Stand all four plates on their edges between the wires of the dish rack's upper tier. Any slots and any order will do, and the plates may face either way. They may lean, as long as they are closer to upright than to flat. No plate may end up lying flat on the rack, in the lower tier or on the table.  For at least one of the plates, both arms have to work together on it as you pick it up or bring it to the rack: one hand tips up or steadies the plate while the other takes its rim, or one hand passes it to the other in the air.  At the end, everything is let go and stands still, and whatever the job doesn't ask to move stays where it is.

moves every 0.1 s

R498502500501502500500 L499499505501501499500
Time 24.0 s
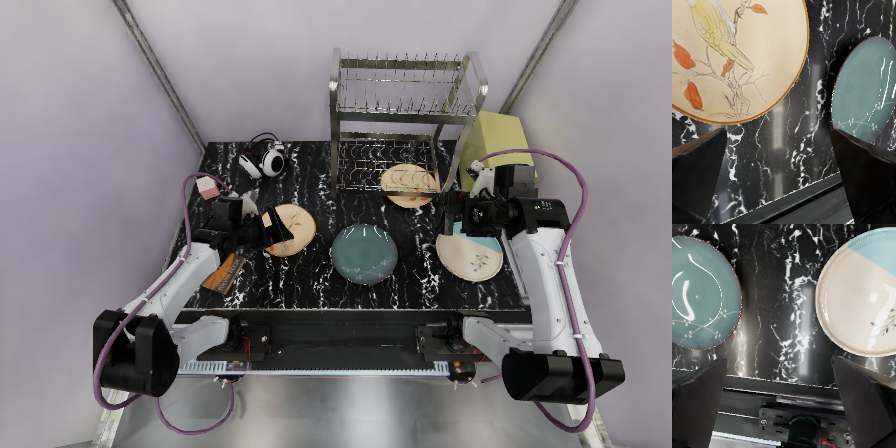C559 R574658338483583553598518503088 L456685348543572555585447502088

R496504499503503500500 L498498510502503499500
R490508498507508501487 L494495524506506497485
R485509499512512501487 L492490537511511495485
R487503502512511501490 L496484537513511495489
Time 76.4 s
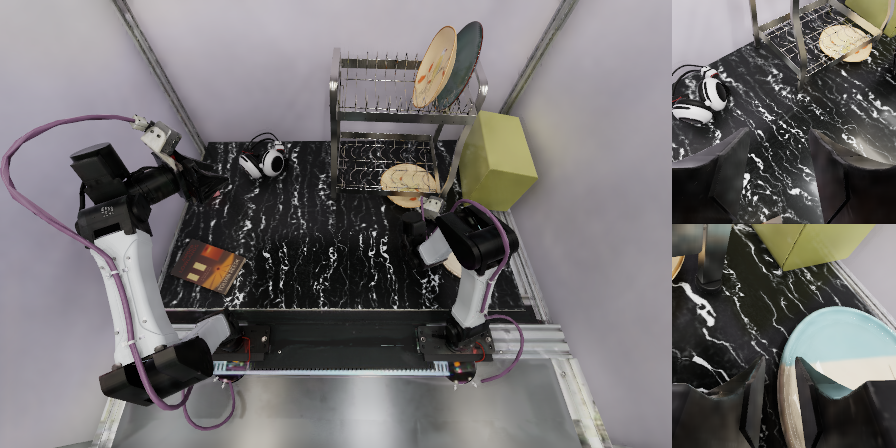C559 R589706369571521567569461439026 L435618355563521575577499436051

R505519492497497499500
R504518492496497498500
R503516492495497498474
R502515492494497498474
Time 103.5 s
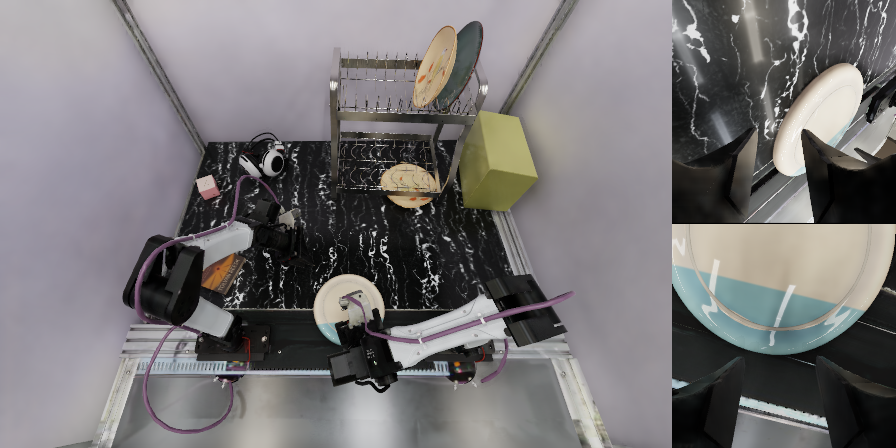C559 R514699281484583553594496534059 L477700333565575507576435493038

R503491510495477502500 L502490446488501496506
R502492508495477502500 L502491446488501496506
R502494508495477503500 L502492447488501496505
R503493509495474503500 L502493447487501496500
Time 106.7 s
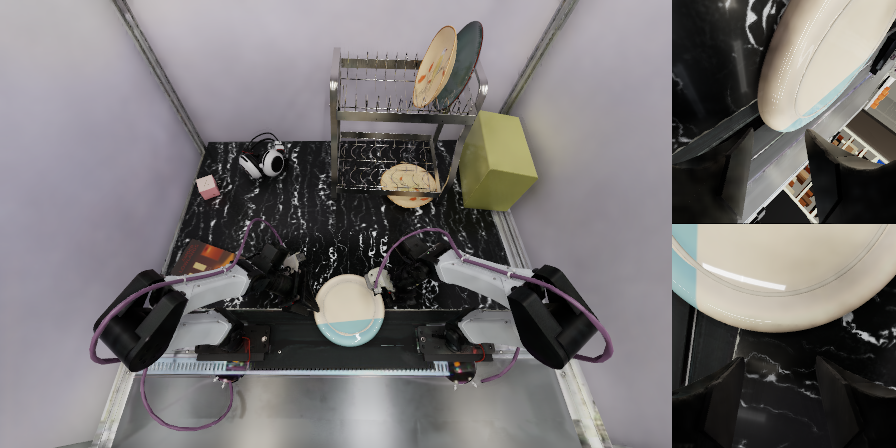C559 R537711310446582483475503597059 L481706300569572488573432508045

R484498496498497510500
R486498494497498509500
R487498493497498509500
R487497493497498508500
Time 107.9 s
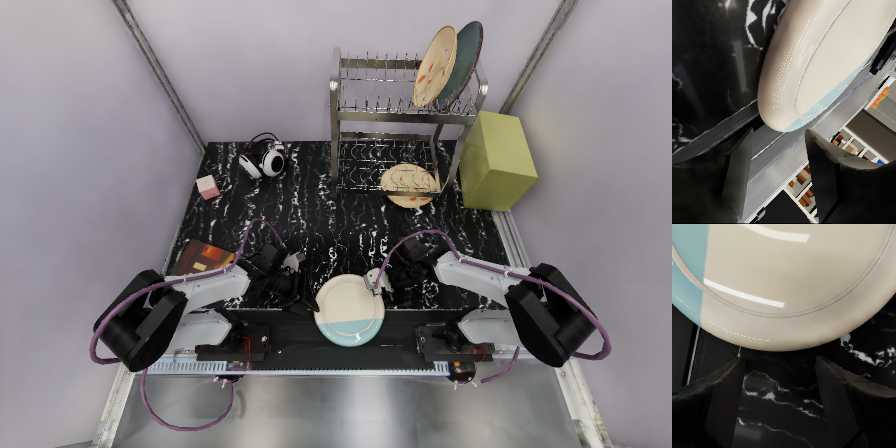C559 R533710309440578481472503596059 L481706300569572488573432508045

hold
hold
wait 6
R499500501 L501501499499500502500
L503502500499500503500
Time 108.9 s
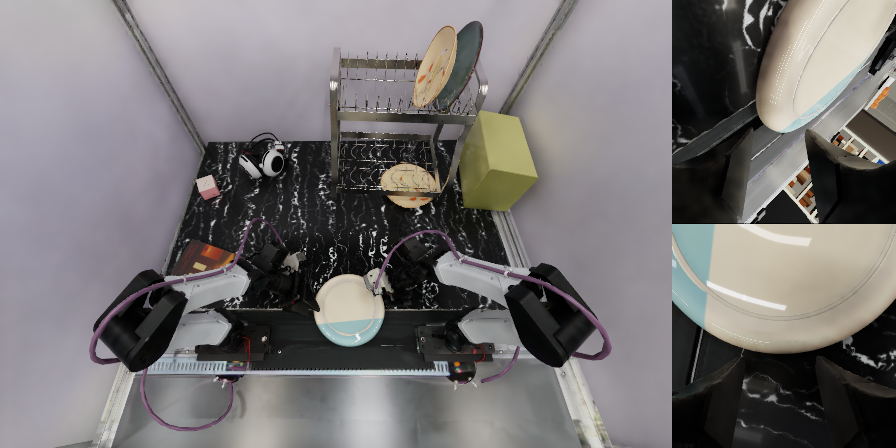C559 R533710309439577480472503596059 L481706301569571488572431508045

R497501500 L505504500499500507506
R496501500 L506507499498500510506
R496502500 L504511498497499513500
R496502500 L502513499496497515500
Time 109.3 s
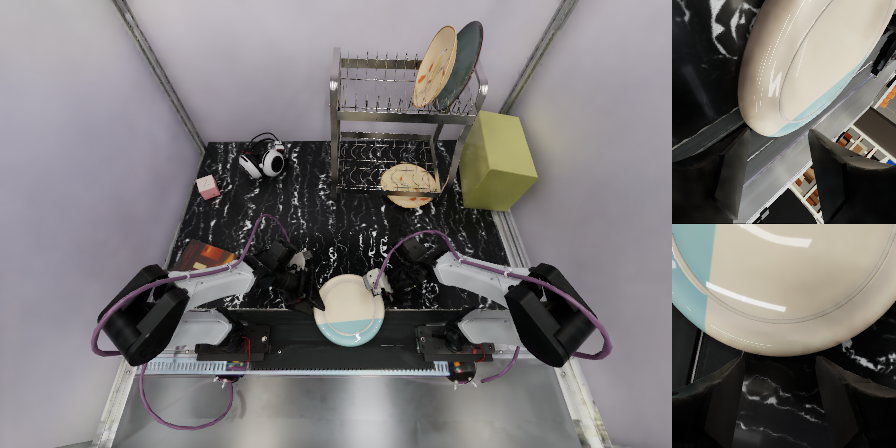C559 R532710309439577480472503596059 L484705301567573487574433504050

R497502500 L499514499496496514500
R498503500 L498513499496496514500
R499503500 L498513499497496511500
R499503500 L498512499497497509500
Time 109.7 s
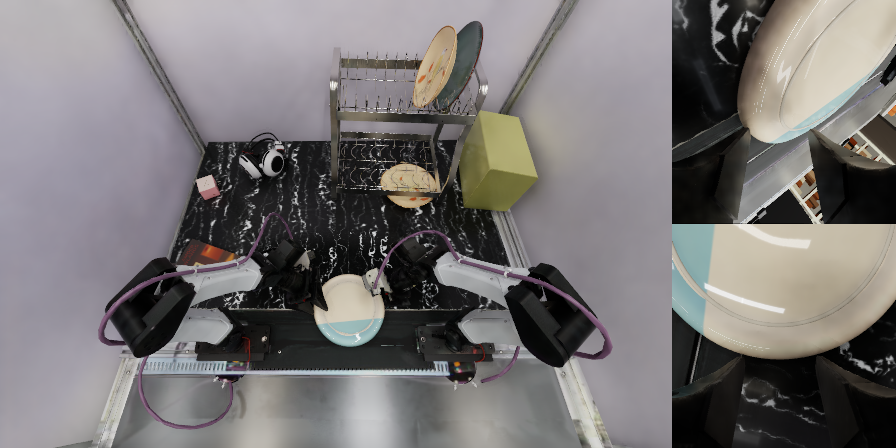C559 R531710309439576480472502596059 L486706301560579487580440506050

R500503500 L498511499498497507500
R500503500 L498510499498497506500
R501503500 L499508499499497505500
R501502500 L500508500499498505500
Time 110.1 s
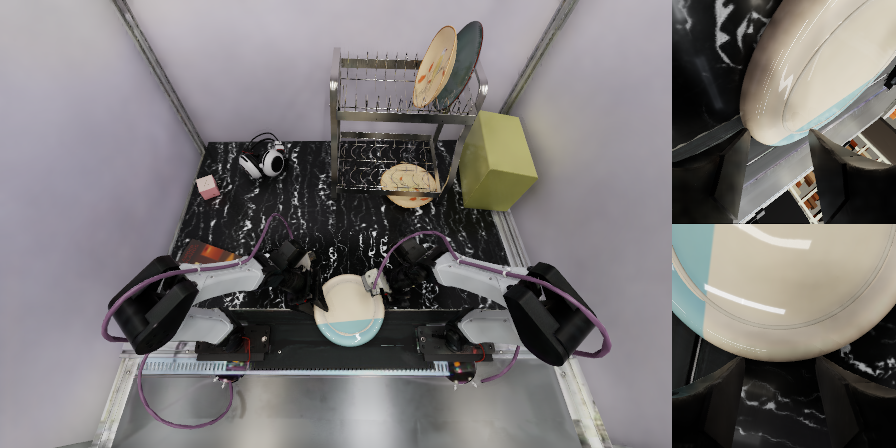C559 R531710309439576480472502596059 L486707301558580486581442507050

R501501500 L499508500499498504500
R502501500 L499507501499498504500
R502501500 L498507500499498504500
R502501500 L498507501499498503500
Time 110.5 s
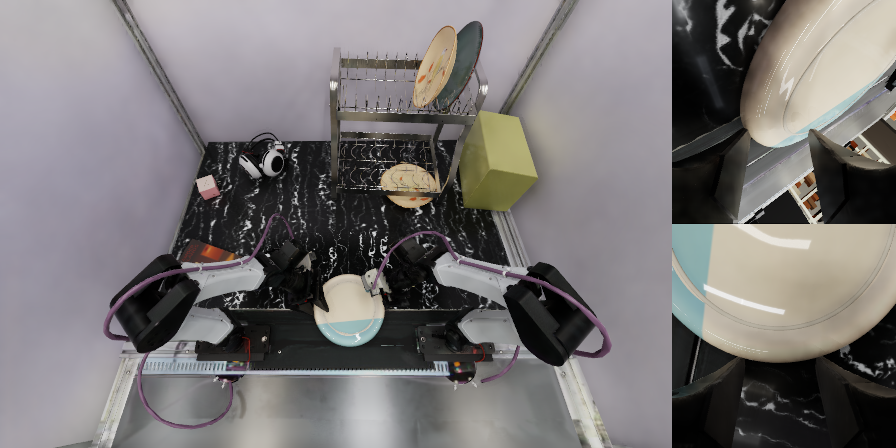C559 R531710309439576480472502596059 L486708301557581486582443507050

R502501500 L498506500499498503500
R502501500 L499504501
R502501500
R502501500
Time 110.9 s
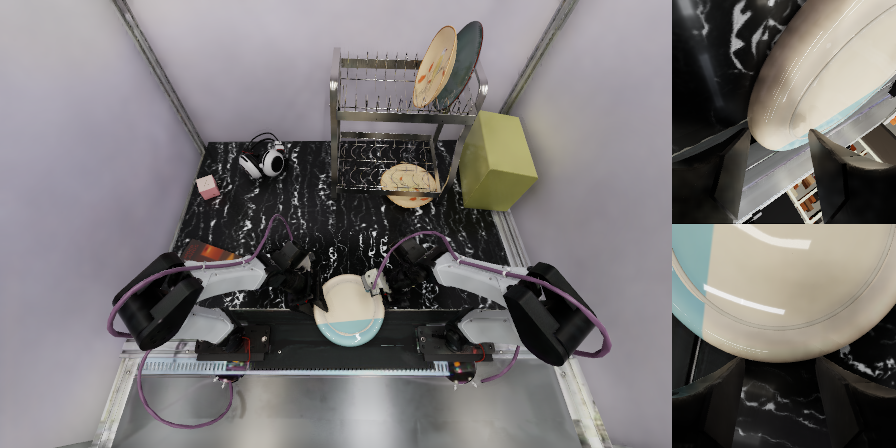C559 R531710309439576480472502596059 L486709301555582486583445509050

R502501500
R502501500
R502501500
R502501500
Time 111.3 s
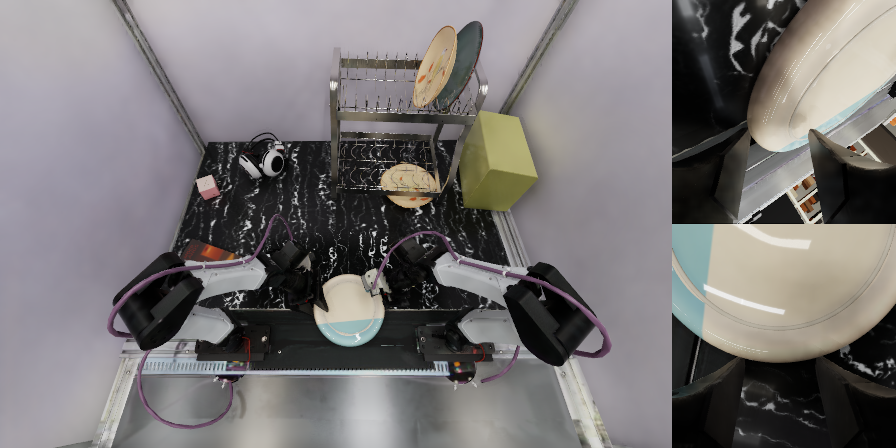C559 R531710309439576480472502596059 L486709301556582487583445509050

R502501500
hold
L501501499
L501502499
L501502499
L501502500
L501502500
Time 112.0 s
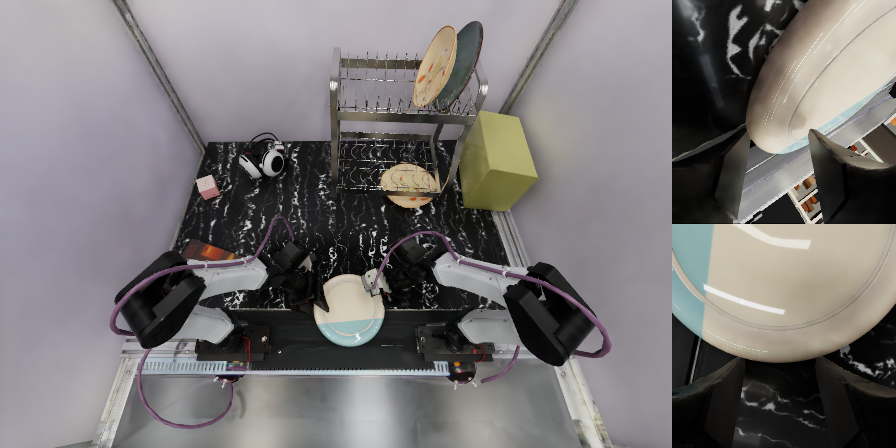C559 R531710309439576480472502596059 L486710301556582486583445509050

hold
hold
hold
hold
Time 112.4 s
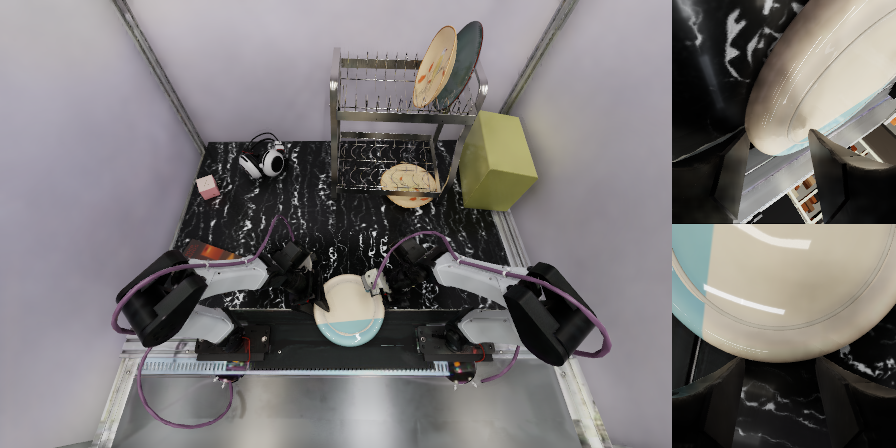C559 R531710309439576480472502596059 L487710301556582487583445509050

L504496501501500497500
L508491503502500494500
L511485505503500490500
L514480507504501487500
L516474509505501484500
L518469510506501481500
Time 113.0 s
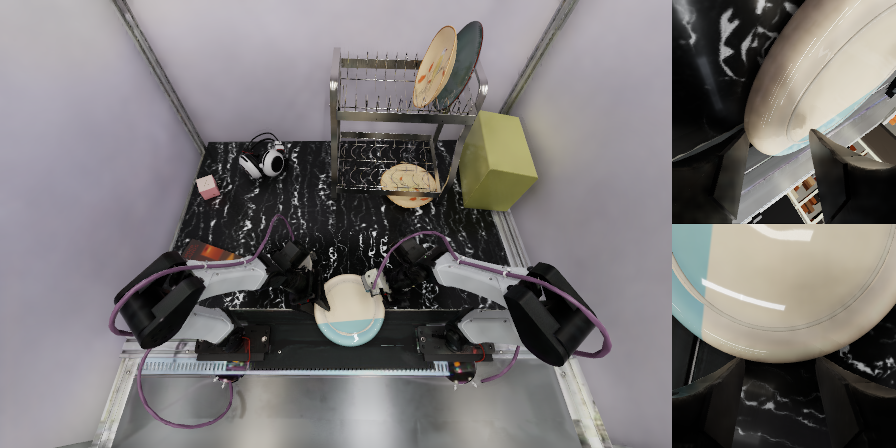C559 R531710309439577481472502596059 L487709301557581487582444509051

L517466508506502478500
L516464508506502477500
L515465508506503476500
L515465507506503477500
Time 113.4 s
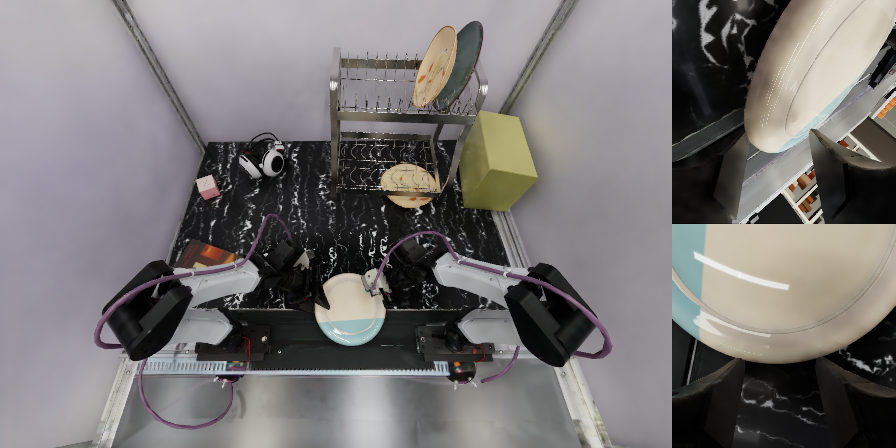C559 R531710309439577482473501596059 L487705302564576489577436509051

L516466507507504477500
R499500498 L516466506507504478500
R499500498 L516467506507504479500
R499500498 L516469506507503479500
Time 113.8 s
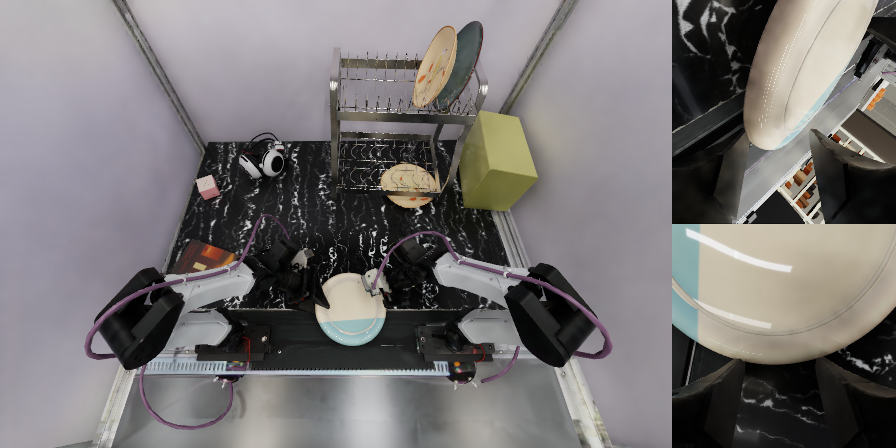C559 R531710309439578482473501596059 L488702301570571489572431509051

R499500498 L517470506507503480495
R499500498 L519469505506503480495
R498500498 L520468506505503480493
R498500498 L521466507505502480500
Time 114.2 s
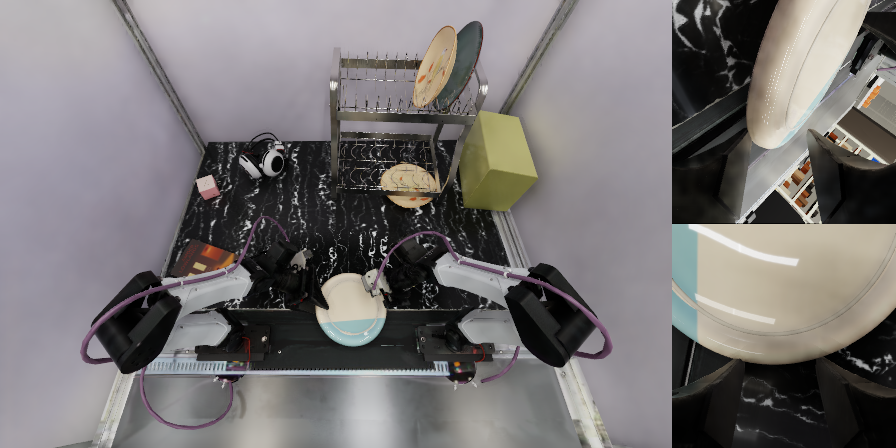C559 R532711309440578482472501596059 L487701300572569489570429509047

R498500498 L522465507505502480495
R498500498 L524463507505502479500
R498500498 L524463506505502479500
R498500498 L525464505505503480500
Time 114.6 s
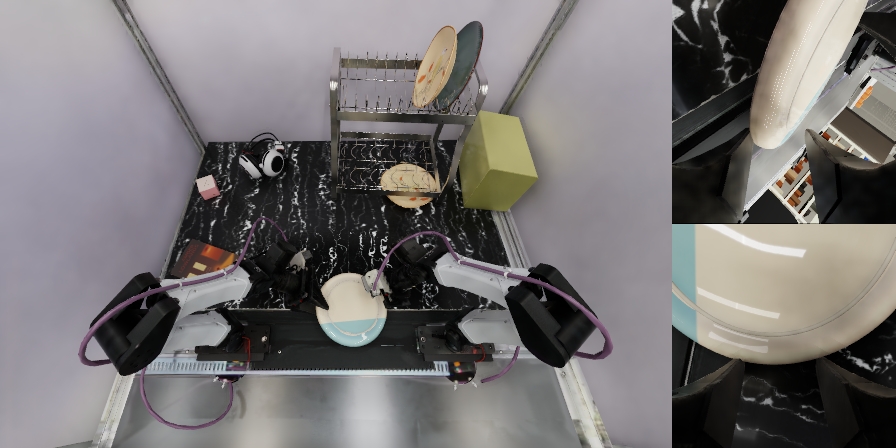C559 R532711309440578482471500596060 L488701300573568489569428513044

R498500498 L524464506506504480500
R498500498 L524464506507504480500
R497500498497501501500 L523465508508504481500
R497500498497501501500 L523465508508504481500
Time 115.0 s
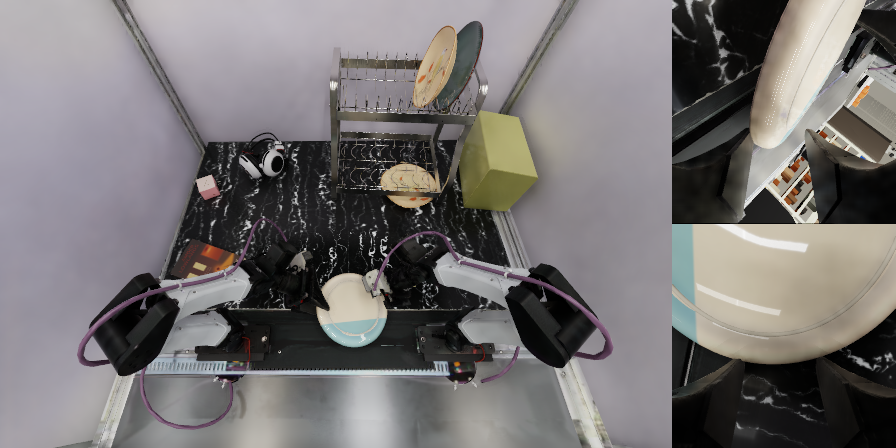C559 R532711309440578482471500596060 L488700299573567488568428514044

R497500498497501501500 L522466508508504481500
R497500498497501501500 L522466509508504481500
R497500498497501501500 L522466509508504481500
R497500498497501501500 L522466509508504481500
R497500498497501501500 L522466509508504481500
R497500498497501501500 L522466509508504481500
R496500498497501501500 L522466509508504481500
R496500498497501501500 L522466509508504481500
R497500498497501501500 L522467509508504481500
R496500498497501501500 L522467509508504481500
R496500498497501501500 L522467509508504481500
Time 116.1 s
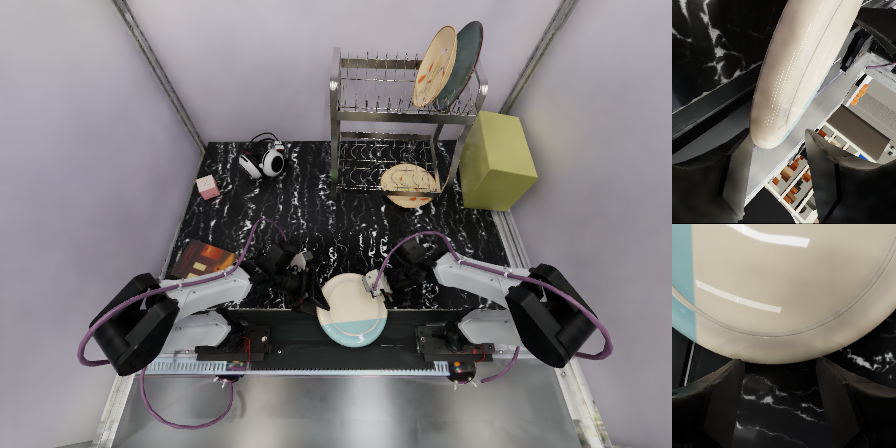C559 R532711309440578482471500596060 L489699299574566488567427514044

R496500498497501501500 L521467509508504482500
R496500498497502501500 L519470508508504483500
R496500498497502501500 L517473508508503485500
R496500498497502501500 L514477508508502488500
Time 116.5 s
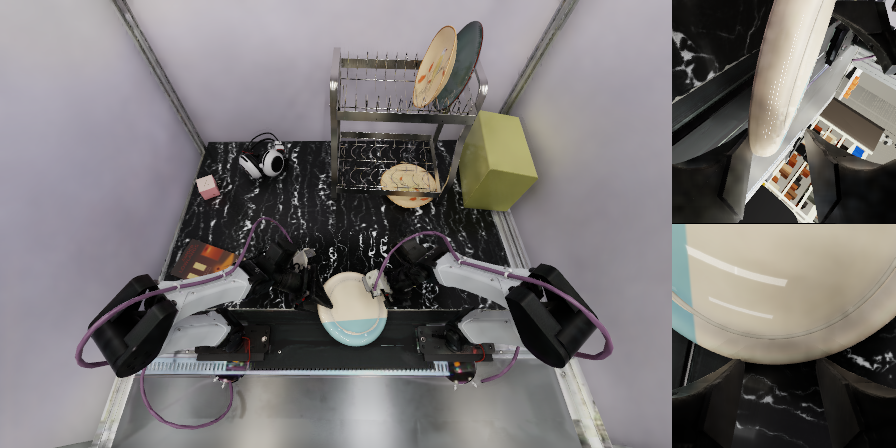C559 R532711309440578482471500596060 L491696300578561488562423512044

R496500497497502501500 L511481507507502490500
R496500498497501501500 L507488506505501494500
R496500497497501501500 L504495505503500498500
R496500497497501501500 L501500503
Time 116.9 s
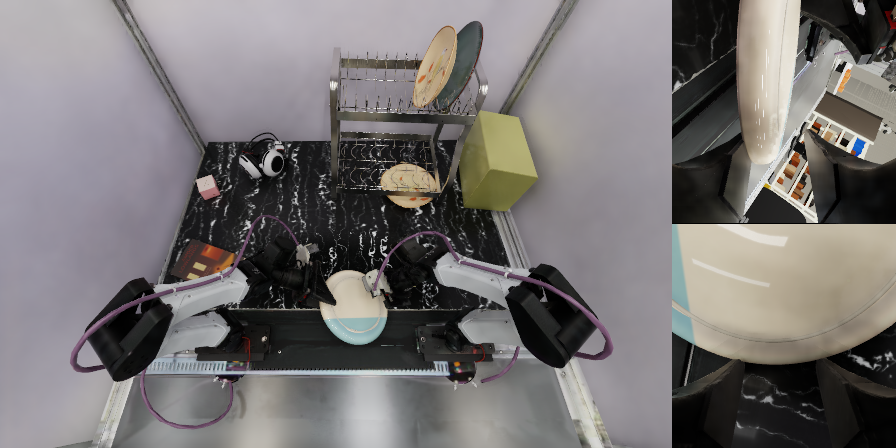C559 R532711309440578482471500596060 L494691301584554489554416507043

R496500497497501501500 L500502503
R496500497497501501500 L499503502
R496500497497501501500 L498504501
R496500497497501501500 L498505501
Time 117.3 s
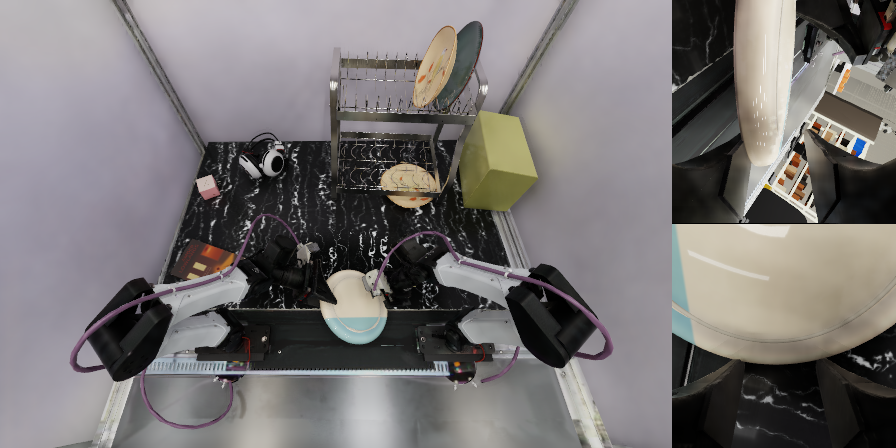C559 R532711309440578482471500596060 L495690301584553489554416506043

R496500497497501501500 L498505500
R496500497497501501500 L498505500
R496500498497501501500 L498505500
R496500498497501501500 L498504500
R496500497497501501500 L498503499
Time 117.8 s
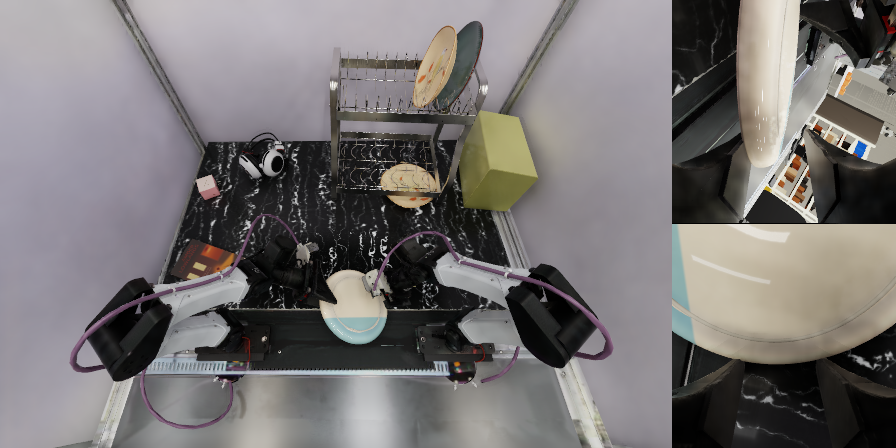C559 R532711309440578482472500596060 L495691302583554491555417506043

R496500497497501501500 L499502499
R496500497497501501500 L499502499
R496500497497501501500
R496500497497501501500 L499501498
R496500498
R496500498
R496500497
R496500497
R496500498
R496500497
R496500497
R496500497
R499496498 L500499499
R501492499 L500498499499501499500
R507481503499502503500 L501497499
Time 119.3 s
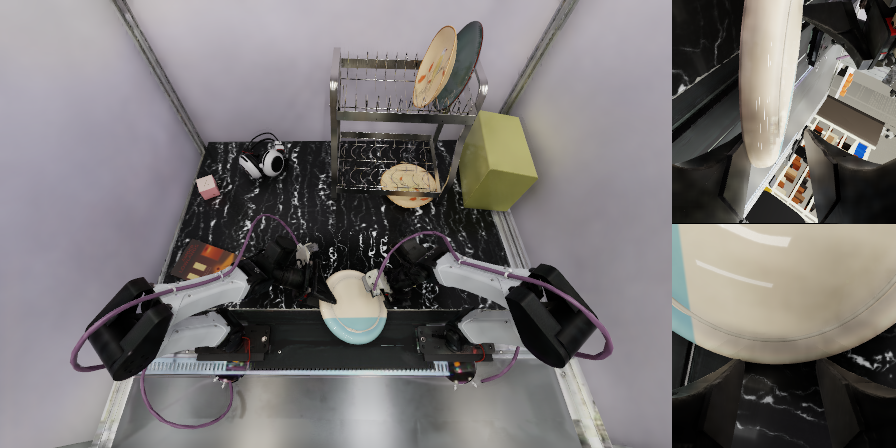C559 R533711309441578482472501596060 L494692302583555491556417506043

R511470505501503504500 L502495500500501498500
R508457512505508508494 L504490500500501497495
R497446519512510514494 L505487500500501496495
R487441525516511517490 L507483501500501495492
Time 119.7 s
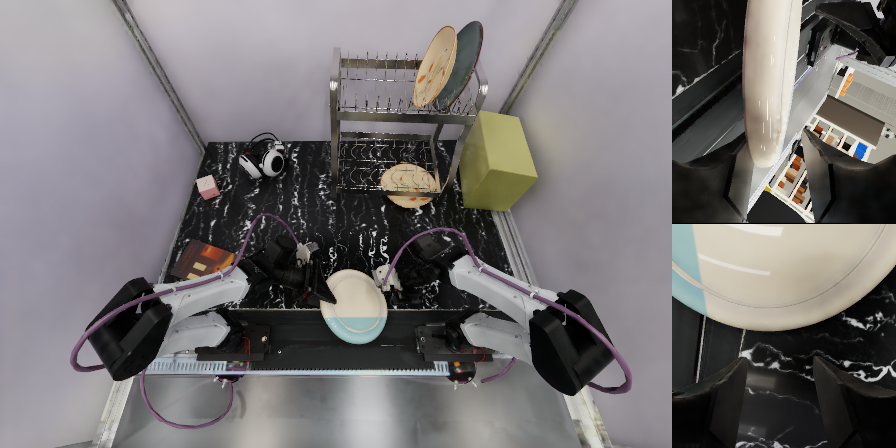C559 R538703311438578491481496598054 L495691302583555491555417506038

R483439527516513518494 L509480501500501494495
R483449524511511516500 L508481500499501494500
R483448526510511516495 L509479500499500493495
R482445529511512517495 L510479500499500492495
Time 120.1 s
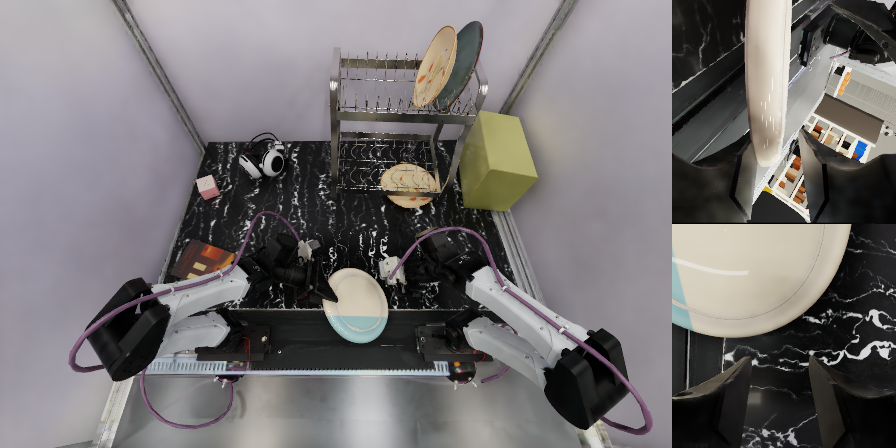C559 R537694315431572506493486599046 L496688302584553491554416505032

R481445529513511517500 L510478500499500492500
R479437532516511518495 L512476502500500491495
R479434534517511519495 L514474503501500491495
R479435533516511518500 L514474504501501491500
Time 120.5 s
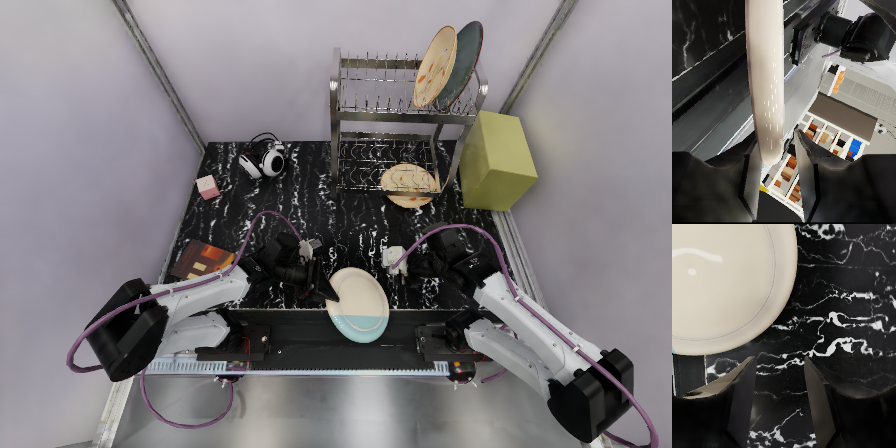C559 R535684321427565520507477597040 L498686302586551490551414506027

R480431534517511519495 L515474504501501490495
R480429533518511519495 L515475504501500490495
R480429531518510519500 L514478503501500491500
R480425531519510519500 L514479503500500492500
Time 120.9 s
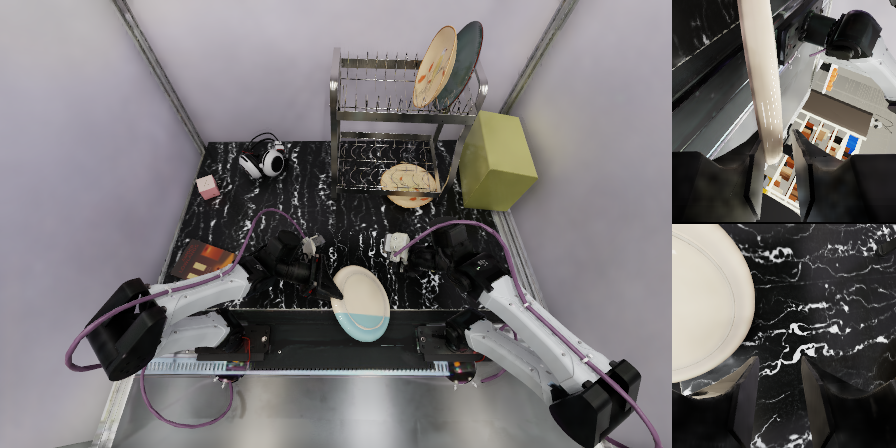C559 R533675328425556535521469593036 L501682303588547491547412505022

R480422531519510520500 L515479505500500492500
R482431525517507518500 L512482505500500493500
R483433523517506517500 L512484505500500493500
R483430523517507518500 L511485504500500494494
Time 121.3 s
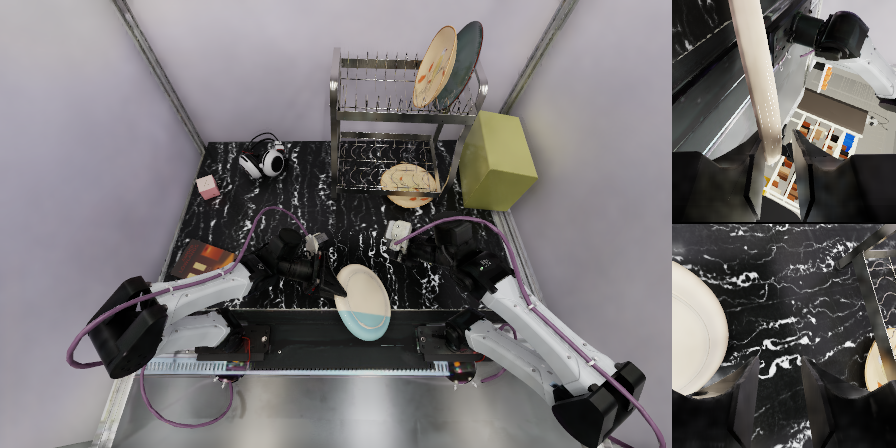C559 R531666333425548547532464588036 L503679304589544491544411505022

R483422525519508519500 L513484504500500494494
R484427522518506518500 L511485503501500494500
R485429521518506518500 L510485504501500494500
R485429521518506518500 L509487504501499495500
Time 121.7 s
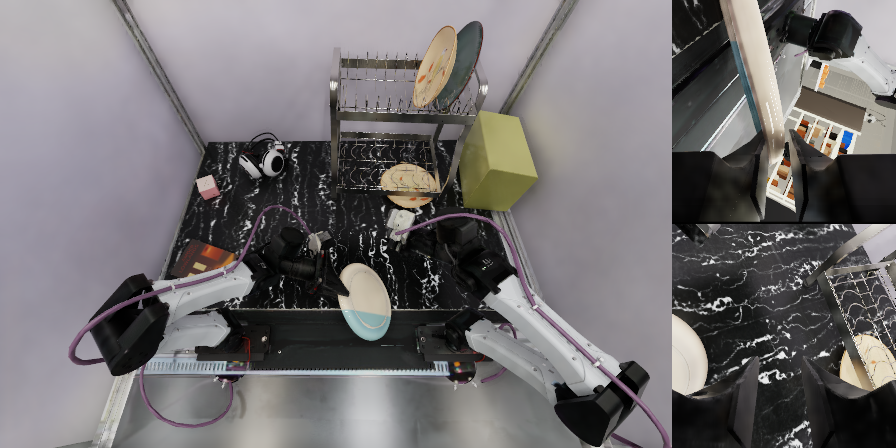C559 R530658338426538556541459582036 L505678304590542490543410505017

R484424522519507519500 L510487504500499495500
R486428519517505518500 L509488504500499495500
R487427518518506518500 L509488505501499495500
R489437512515503516500 L507490505501499496500
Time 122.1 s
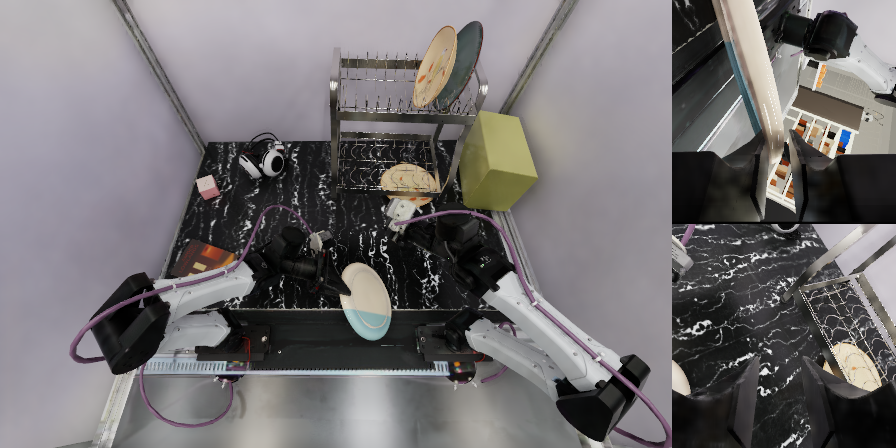C559 R528649343429528564550456575036 L506676304591541490542409505017

R489436512515503516500 L507491505501499496500
R489435511515503516500 L506492504501499497500
R489434511516503516500 L505492504501499497500
R489435510516502516500 L505493504500499497500
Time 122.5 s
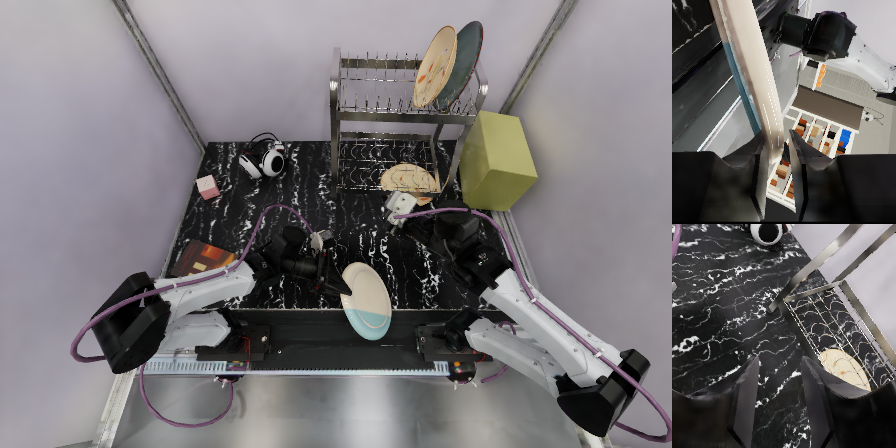C559 R527645346431522569555455570036 L506676304591541490541409505017

R490438508515502515500 L505493504500499497500
R491442506513501514500 L504493504501499497500
R491443504513500514500 L503495503501499497484
R491444504513500514500 L502496501501499498484
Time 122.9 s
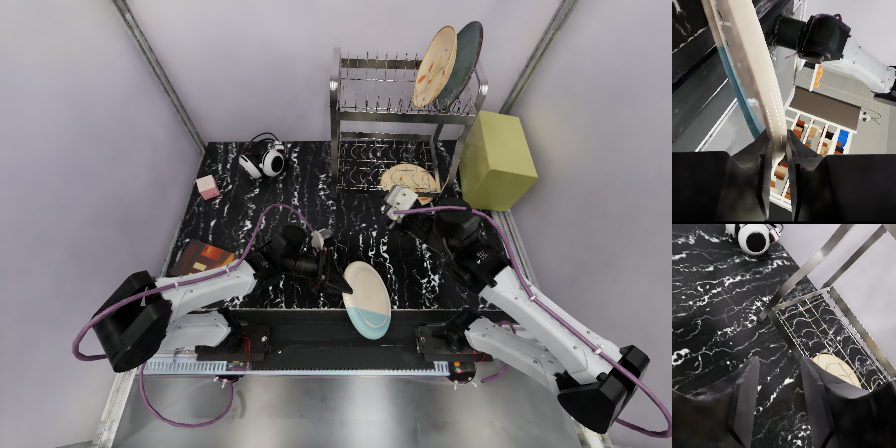C559 R527641348433518572559454566036 L507675305592539490540408505012

R491444504513500514500 L501497501500499499490
R491444504513500513500 L501498501501500499490
R491445502513499513500 L500498501501500499490
R492447501512499512500
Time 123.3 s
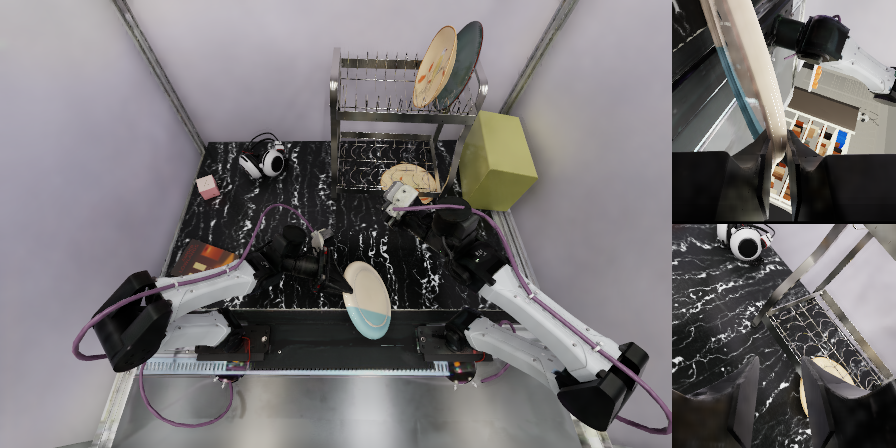C559 R527639350435516574562454564036 L507675305592539491540408506012

R492450500512498512500
R492452499511497512500
R492453499511497511500
R492454498511497511500
